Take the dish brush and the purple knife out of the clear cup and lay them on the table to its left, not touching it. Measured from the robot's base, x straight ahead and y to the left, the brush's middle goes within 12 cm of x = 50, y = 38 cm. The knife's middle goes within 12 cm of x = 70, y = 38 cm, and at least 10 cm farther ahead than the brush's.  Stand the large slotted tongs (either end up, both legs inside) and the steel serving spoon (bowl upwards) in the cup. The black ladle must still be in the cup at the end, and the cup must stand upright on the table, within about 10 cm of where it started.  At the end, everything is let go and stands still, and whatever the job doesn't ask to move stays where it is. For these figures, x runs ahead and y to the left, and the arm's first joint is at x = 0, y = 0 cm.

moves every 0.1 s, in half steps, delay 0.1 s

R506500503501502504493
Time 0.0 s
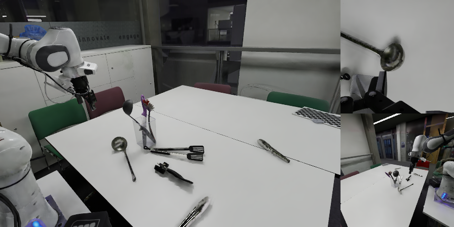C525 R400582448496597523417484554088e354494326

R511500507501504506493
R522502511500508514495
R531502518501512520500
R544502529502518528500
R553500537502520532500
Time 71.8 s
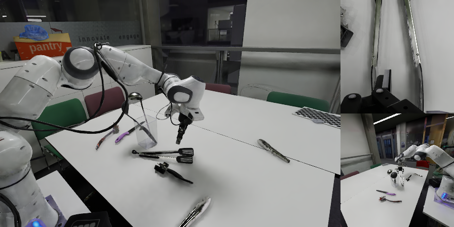C525 R505638457473596506524500597078e419530411

R446524487
R425532484502494500500
R426528485
R421534484502494500500
R423538484
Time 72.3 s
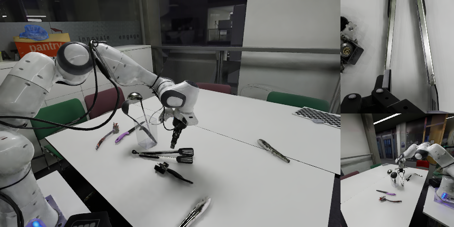C525 R496643455472596505521501598078e415526412

R442532485
R455538492
R467540498
R478538503
R485538506
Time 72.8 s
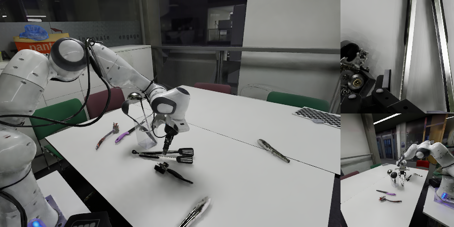C525 R485651452472596505520501598078e410523413

R491536507
R495534509
R499532508
R501532510
R505528509
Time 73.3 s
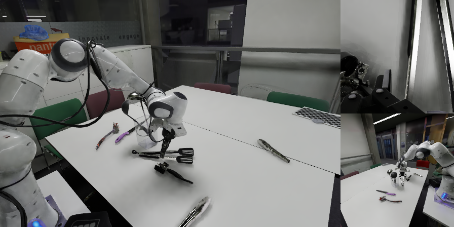C525 R483655452471596506520500598078e410524413

R505528509
R505530507
R505530507
R507528507
R509522507
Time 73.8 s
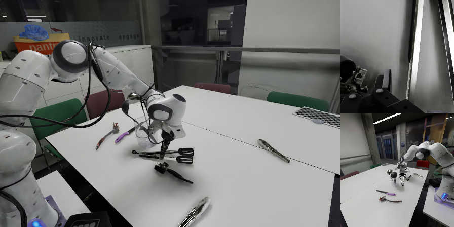C525 R482658452471596506520500598078e410525414

R509518509
R511516509
R511514509
R511514509
R509514507
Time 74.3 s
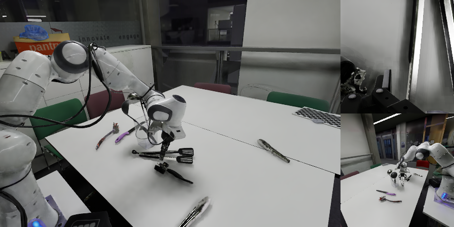C525 R482659452472596506520500598078e410525414

R509510507
R507506507
R507502507
R504500503
hold
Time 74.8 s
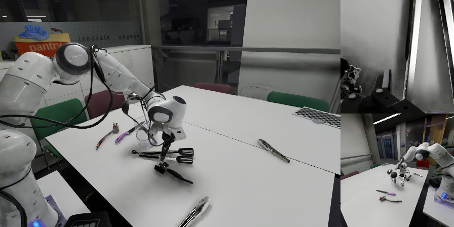C525 R483660453473596506520499598078e410527415

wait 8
R498498498
R496498501
R496498501
R496498501
R496498501
R496498501500500500460
R498498500500500500460
R498498500500500500460
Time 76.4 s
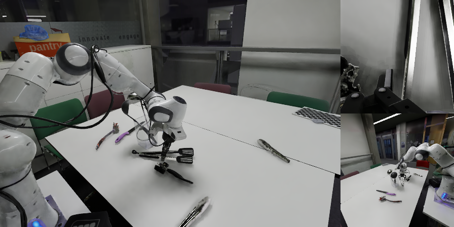C525 R483660453473596506520499598066e411527415

R498498500500500500460
R498498500500500500460
R496498501500498500460
R496500501500498500462
R498500500500498500471
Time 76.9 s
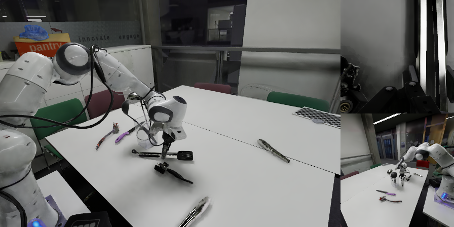C525 R483660453472596506520499598029e411527415

R498500498500500500471
R500500498500500500471
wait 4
R500492498
R501486496
R503470496
R505456495
R504438498502496498490
R502426498504492498490
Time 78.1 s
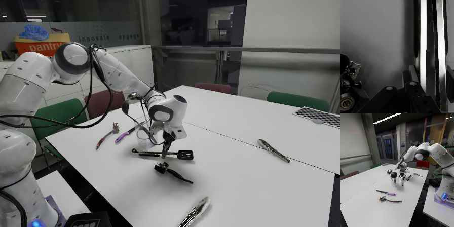C525 R484658453472596507520499598029e410526415

R498416498507486495490
R494410499511482494490
R488408500517478494490
R482410500521474491490
R478414503525468489490
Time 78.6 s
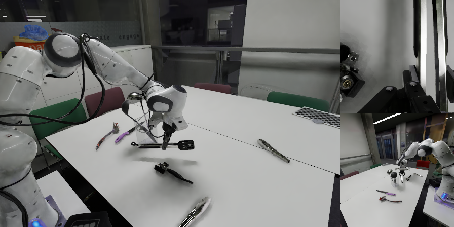C525 R485643455474596513511489599029e407517409

R476418505528464486490
R475422509532462484490
R474426514536462483490
R472426520538462483490
R473426524540464483490
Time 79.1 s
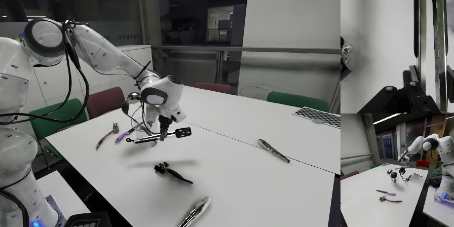C525 R481631457476594524489473596029e403507401

R475424523540464483490
R477424523540464483490
R479424523540464483490
R481424523542464482490
R481424523542464482490
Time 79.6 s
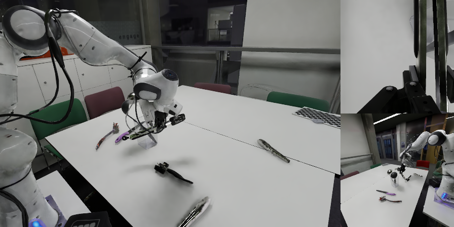C525 R476618462476588542462452579029e400499390

R481424523540464483490
R479422523540464483490
R477420523540462485490
R477420523540462485490
R479422521540462485490
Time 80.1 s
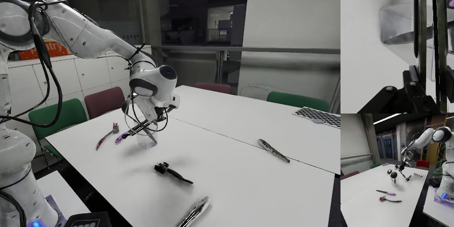C525 R472606466472578556441440555029e398495383

R479422521540464485490
R479424521538464485490
R479424523538464485490
R481422523538462485490
R485422526540462485490
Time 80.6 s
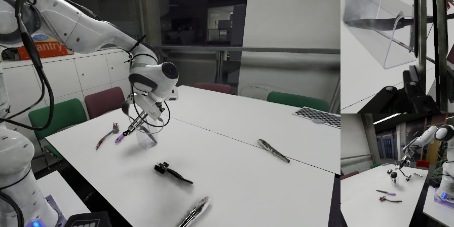C525 R467593469463567565427436524029e398493378

R489420528540462485490
R491422527540464483490
R492424529538464483490
R492428529538464483490
R492434529538464483490
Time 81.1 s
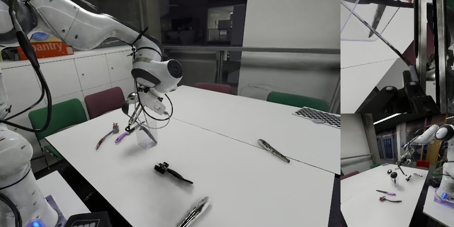C525 R462580473452554569420441490029e398493377

R496444529538464483490
R500456528538464485490
R502470528538464485490
R504480528538464485490
R506490529538464483490
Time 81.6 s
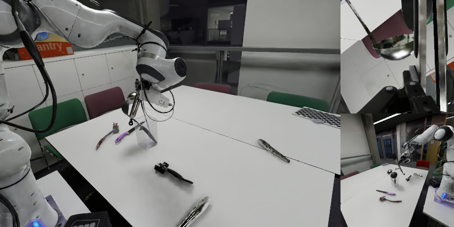C525 R458571476440541569421454459029e401495379

R506496529538464483490
R508500529538464485490
R508500529538464485490e562546542
R508502527538464485490e562548540
R507500525538464485490
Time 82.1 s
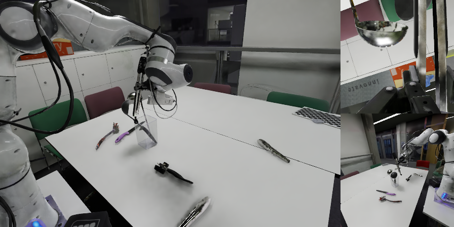C525 R455570479429531563430474433029e407499384

R509500523537466487490
R509500523533468488490
R511500523529472490490
R513500521525476491490
R512500519519482493490
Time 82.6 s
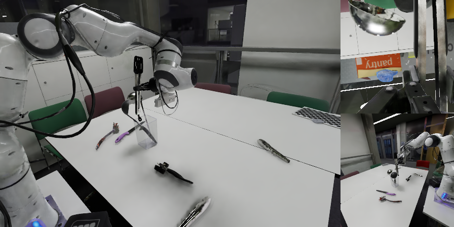C525 R453569481420525554443494418029e413505389

R514500514515486494490
R514500512512490496490
R515500510508494499490
R515500508504496499490
R515500506
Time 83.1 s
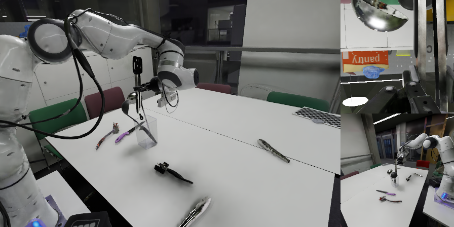C525 R453570482418524551447500415029e416508391

R513498506
R511500507
R509500505
R504502503
hold
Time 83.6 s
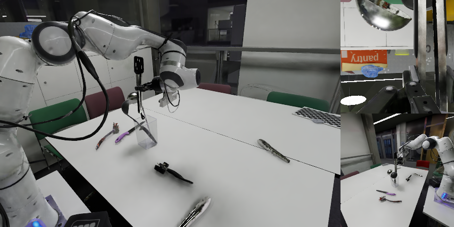C525 R455570483417523551448501415029e417509392

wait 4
R500506498
R500516498
R503536496502500502490
R505556493
R509580491
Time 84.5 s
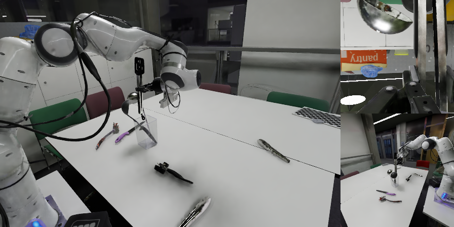C525 R455572483417523550448501414029e419511393

R509594489502500504490
R508598487504500503490
R508596487504500503490
R508590485506502503490
R506582485506502501490
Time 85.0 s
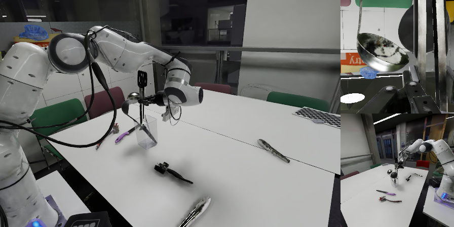C525 R457590480416520551449501414029e424518396

R504574487
R503570490
R499566496
R498564500
R501548504
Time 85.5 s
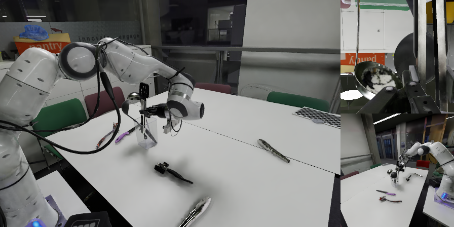C525 R457601478416518551448502414029e427523398

R501546508
R501542508497500494490
R501542508497500494490
R501532508497500494490e508508497
R501532506497500494490e508506497
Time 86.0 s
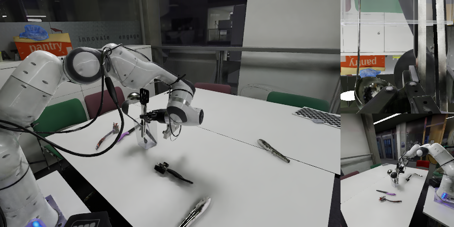C525 R457608479416517551448502414029e429527399

R502530504497500494490
R502532498497500492490
R502532498495498493490
R500532498495498493490
R498532498495498493490
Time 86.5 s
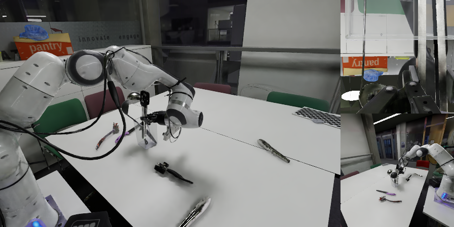C525 R457611480417517553447503415029e430528399

R498528496495498493490
R498524496497496492490
R499520496497496492490
R499518496497496492490
R499516494495498495490
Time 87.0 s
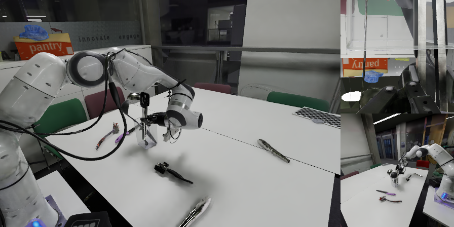C525 R457613480417518553447503415029e430529400

R499516494495498495490
R497514494495498495490
R497510494
R498504496
hold
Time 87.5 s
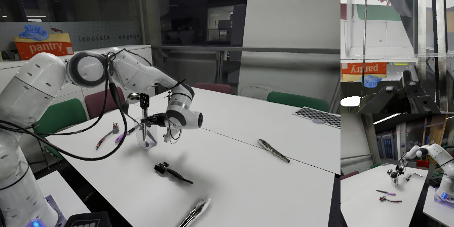C525 R457615480417521551448503415029e430529400

hold
hold
R498498498500500500540
R498498498500500500540
R498498498500500500540
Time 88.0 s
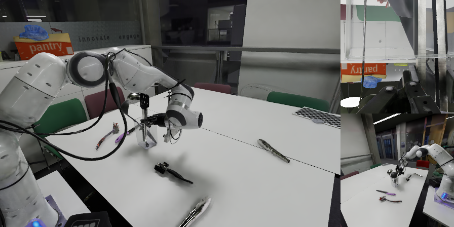C525 R457615479417521551448503415038e430529400

R498498500500500500540
R498498500500500500540
R500498500500500500533
R500498500500500500524
R500498498500500500516
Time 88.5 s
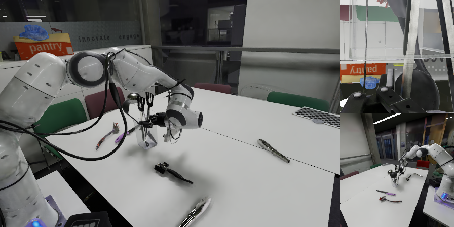C525 R457615480417521551448503414081e430529400

R498500498500500500507
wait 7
R505498495
R511496493
R523494487
R534490479
R549486471
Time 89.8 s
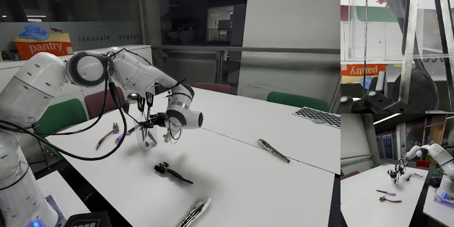C525 R458615478417522552448503415088e431529399

R560480466
R573478458
R585478453
R566488465
R570494467499496504500
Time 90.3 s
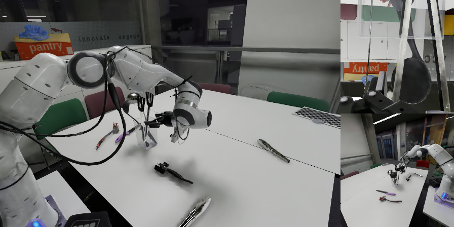C525 R469610470418522553447506416088e434530395

R572496466497496506500
R567496471495494507500
R574494464495494505500
R581492459495494505500
R572494464495494505500
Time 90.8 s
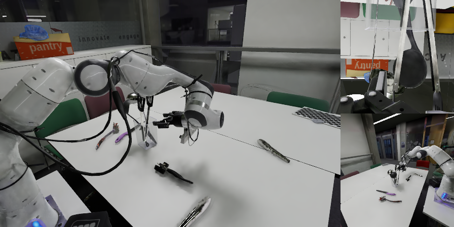C525 R479608465418521553446506416088e439535391

R570496463497494504500
R562498468497494504500
R557500472497494504500
R542502482497494504500
R537502487497496504500
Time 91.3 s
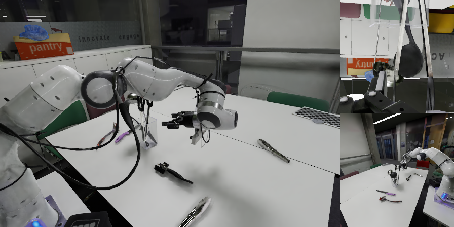C525 R490605458418522553447505416088e445542387

R531500490497496504500
R529498492499496506500
R527496492499496506500
R524498495499498506500
R524498495499498506500
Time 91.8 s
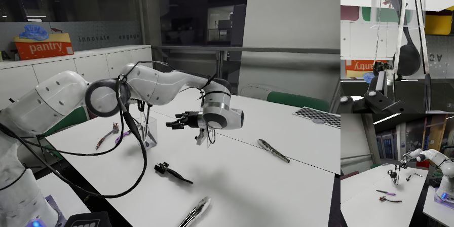C525 R495605455418523552448504415088e448548384

R522496495501498506500
R522494495501498506500
R518494498501500508500
R514496500501500508500
R510496503501500508500
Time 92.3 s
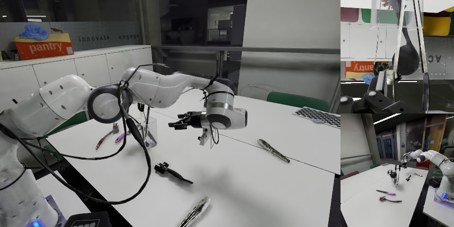C525 R497605453418524551448504415088e450552382

R507496505501500508500
R505496507503500508500
R505496507503500508500
R505496505503500506500
R506496503
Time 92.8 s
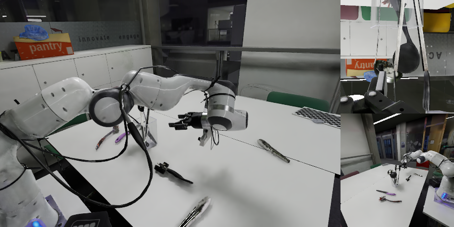C525 R497605453417521552448502415088e450554382

R506492503
R504490503
R502492504
R501494504
hold
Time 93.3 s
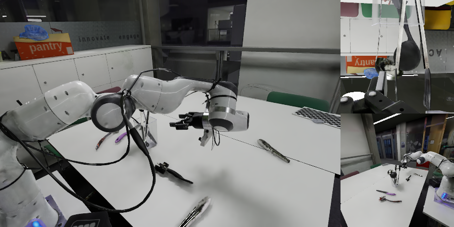C525 R498604454417521551448503415088e451557381

hold
R498504500
R498504500
R498504500
R498502500
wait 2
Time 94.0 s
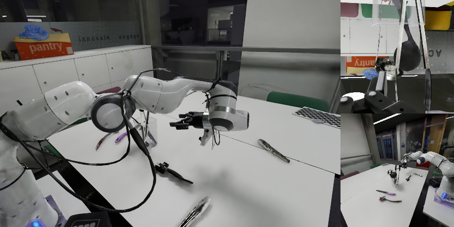C525 R498604454417521551448503415088e451557381

hold
hold
hold
hold
hold
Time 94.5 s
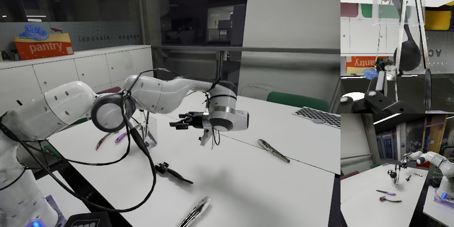C525 R498604454417521551448503414088e451557381

hold
hold
hold
hold
hold
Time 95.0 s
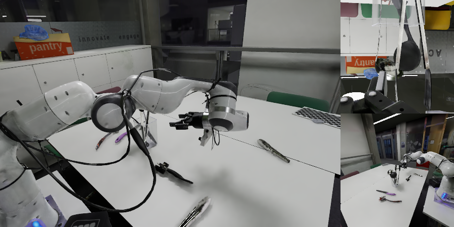C525 R498605454417520551448503415088e451557381

done
